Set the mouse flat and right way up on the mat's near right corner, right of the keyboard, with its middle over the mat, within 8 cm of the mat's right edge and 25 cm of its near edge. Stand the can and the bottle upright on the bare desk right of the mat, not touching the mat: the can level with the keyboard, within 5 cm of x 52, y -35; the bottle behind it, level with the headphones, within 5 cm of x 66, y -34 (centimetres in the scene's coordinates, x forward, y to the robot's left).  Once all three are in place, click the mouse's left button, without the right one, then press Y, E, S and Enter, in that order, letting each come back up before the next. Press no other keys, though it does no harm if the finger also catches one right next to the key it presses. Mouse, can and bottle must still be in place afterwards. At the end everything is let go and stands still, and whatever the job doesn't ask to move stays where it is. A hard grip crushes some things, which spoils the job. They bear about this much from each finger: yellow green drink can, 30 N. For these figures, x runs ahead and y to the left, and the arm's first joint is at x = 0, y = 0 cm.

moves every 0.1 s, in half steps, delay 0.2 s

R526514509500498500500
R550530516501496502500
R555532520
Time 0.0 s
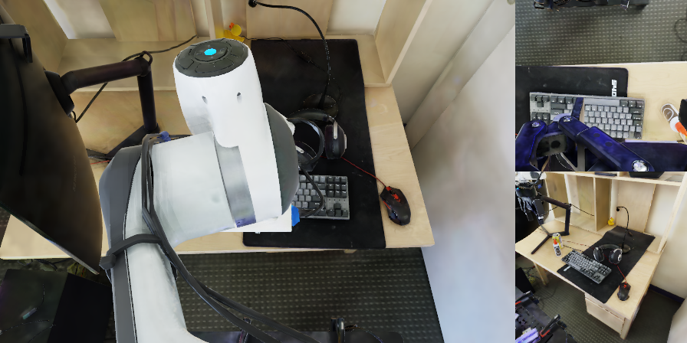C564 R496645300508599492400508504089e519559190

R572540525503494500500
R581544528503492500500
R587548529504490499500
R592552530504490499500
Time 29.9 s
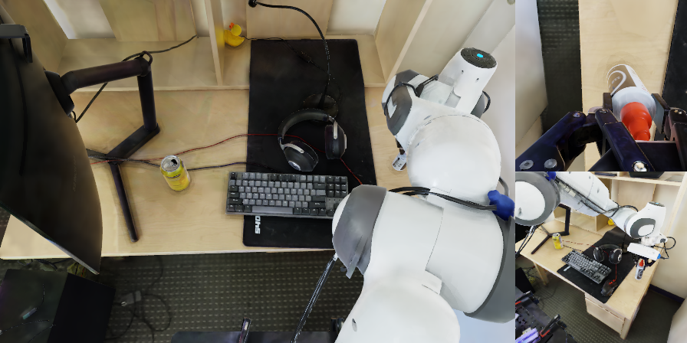C564 R609709368502600498400502500041e550601273

R497530520503502505490
R495530518503502505490
R494524519503502505490
R495520521505502507490
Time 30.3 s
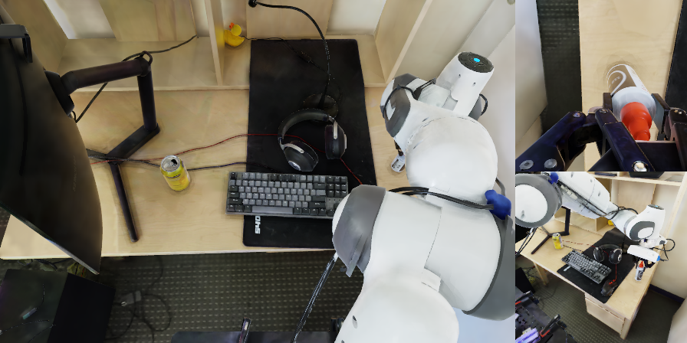C564 R609712368502600498400502500041e551602274

R497516520505502507490
R497512520506502505490
R495512518503502505490
R495512518503502505490
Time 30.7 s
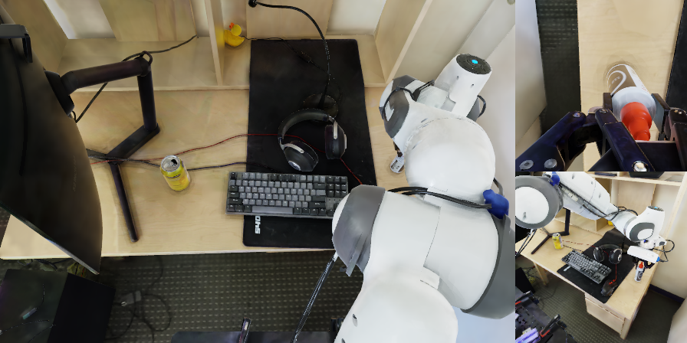C564 R609713369502600498400502500041e551603274

R496512515
R500510510
R501506504501500502521
R498504501501500502521
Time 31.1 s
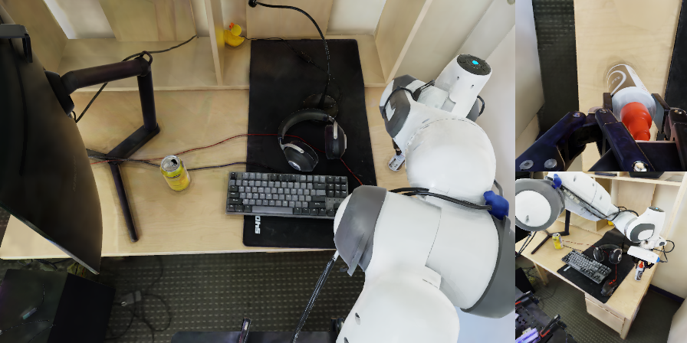C564 R609714371501600500400501500041e552604274

R496504498498500501521
R498504497498500501514
R498500497500500500505
R498498497
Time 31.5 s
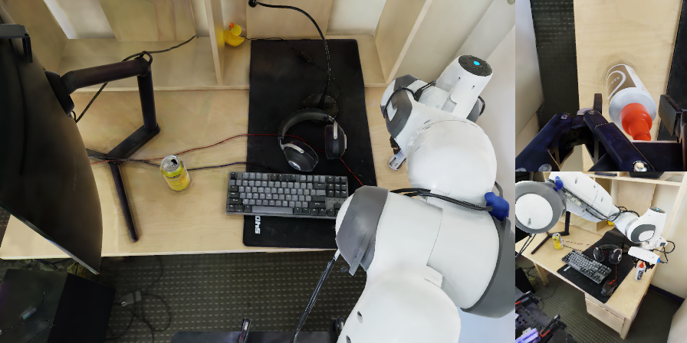C564 R609715371500600500400500501060e552605274

R498498497
R498496497
R498496497
R498498497
R498498497
R498498497
R498498497
R498498497
R498498497
R498498497
R498498497
R498498497
R498498497
hold
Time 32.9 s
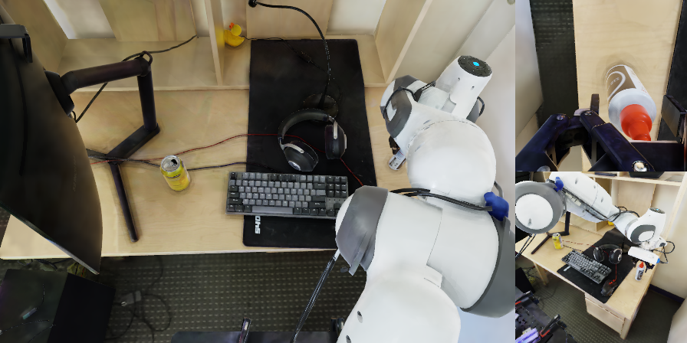C564 R609715371500600500400500501063e552605274

hold
hold
hold
hold
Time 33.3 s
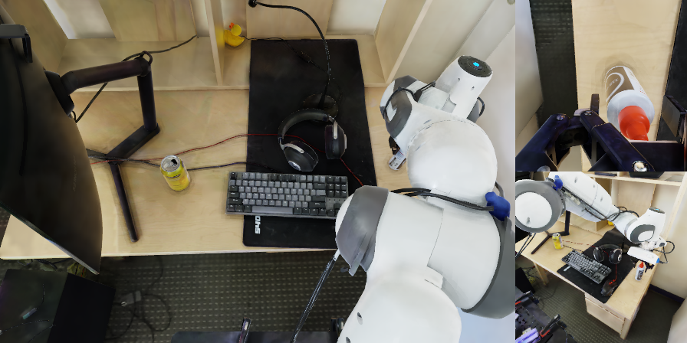C564 R609715371500600500400500501063e552605274

hold
R503466500
R503432500
R494388499497500500526
R485358493496500501526
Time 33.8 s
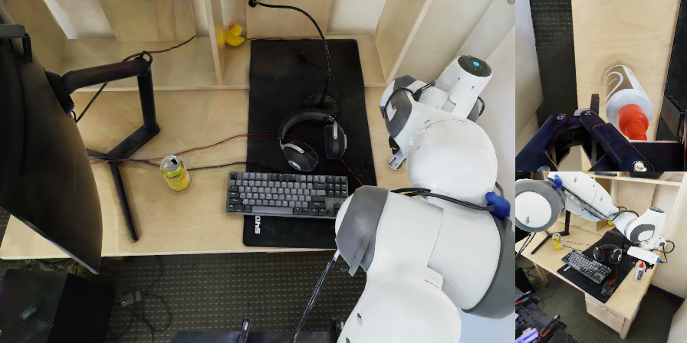C564 R609713371500600501400500501063e552603274

R459376487496500501524
R439406482494500499515
R422442476492502499506
R436474474490502497500
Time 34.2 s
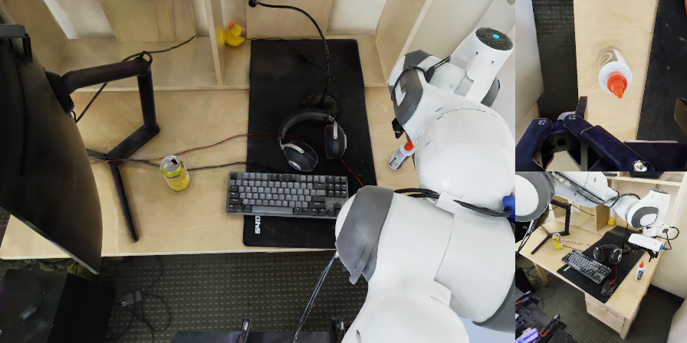C564 R606695373499600503400499499086e549596270

R433490471490504497500
R430496471492504496500
R423496474494506495500
R439494479495506493500
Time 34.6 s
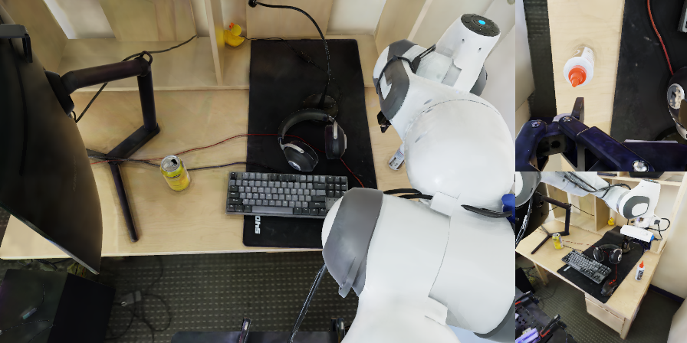C564 R593690372498600502400498498089e544589267

R436494482497504495500
R432496484498504494500
R425498484498504494500
R439498487498504494500
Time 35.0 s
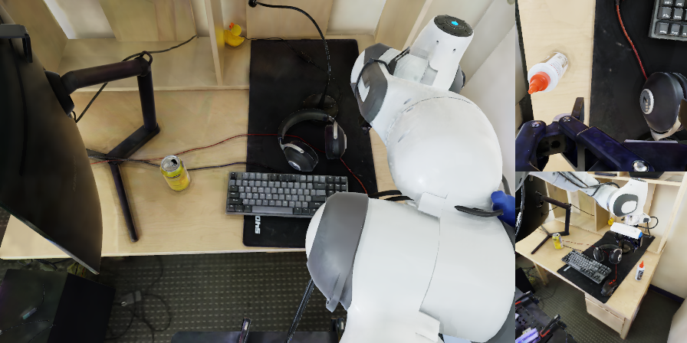C564 R581690370497600501400497498089e539584265

R436496486498504494500
R432496487498506494500
R425496487498506494500
R441496490500506493500
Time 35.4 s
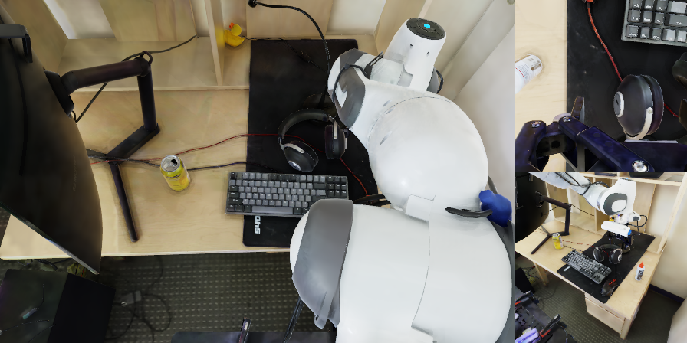C564 R569690369497600500400497498089e535581262

R438496492500504493500
R435496492500504493500
R427496490500504493500
R442496494500504493500
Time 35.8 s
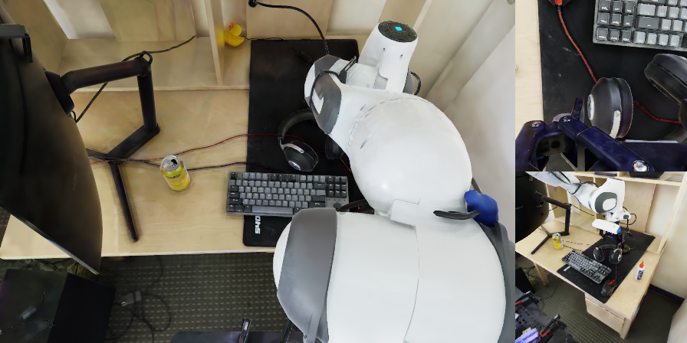C564 R556690367497600500400497498089e531578260

R439496494500504493500
R438496495501506494500
R428496495501506494500
R443496496500506493500
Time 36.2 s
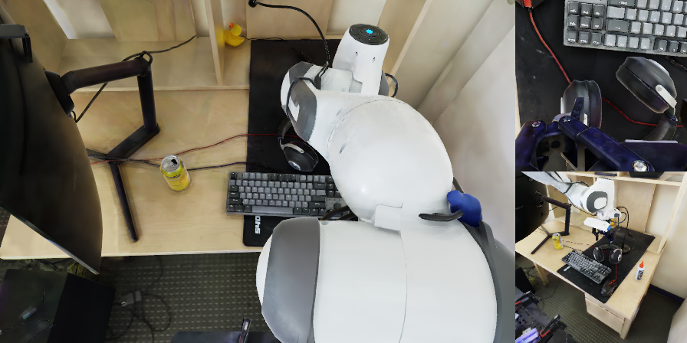C564 R544691366497600500400497498089e527576258

R440494498500504493500
R436494499500504493500
R428496499501504494500
R444496500501504494500
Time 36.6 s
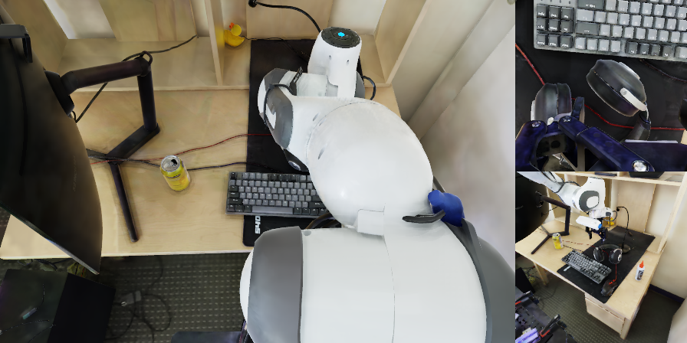C564 R532691364497600499400497498089e524574257

R441496500501506494500
R440496501501506494500
R428496502503506493500
R443496503503504493500
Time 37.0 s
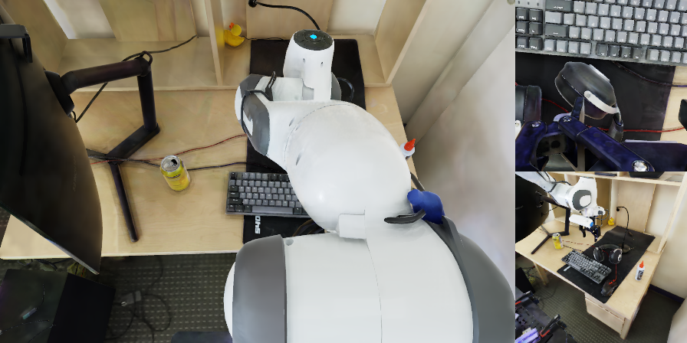C564 R520692363497600499400497498089e521574256

R438496502503504493500
R436496503501504494500
R429496503501506494500
R443494506501506494500
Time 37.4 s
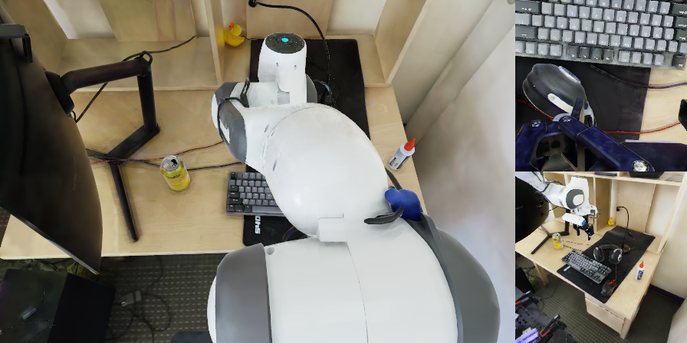C564 R508692362497600499400497498089e517573255

R440496505501506492500
R436496506501506492500
R425498509503504493500
R439498511501504494500
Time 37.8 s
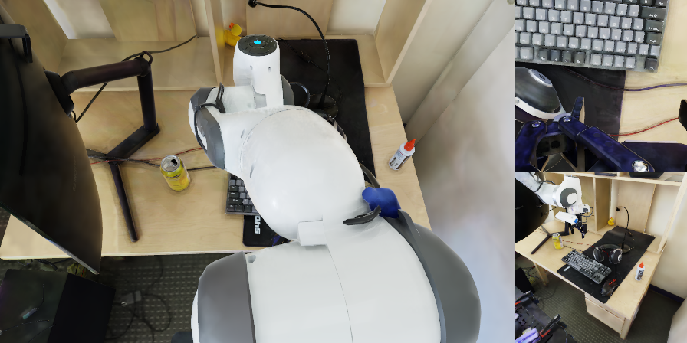C564 R496692360497600499400497498089e514573255

R439498514501504494500
R435500516501506494500
R425502519503506493500
R437502522503506493500
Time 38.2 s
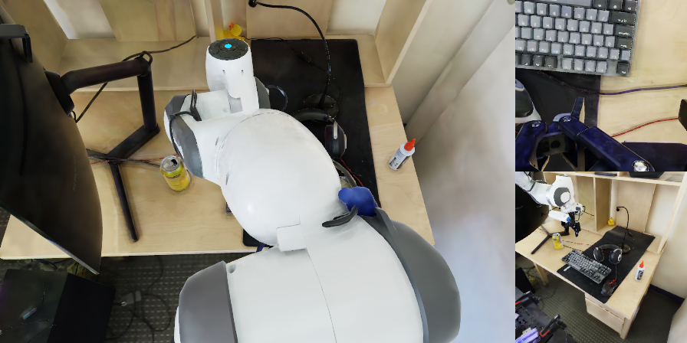C564 R484692358497600499400497498089e511573254

R432504526501506494500
R429506528501506494500
R420508529501506494500
R436508528501506494500
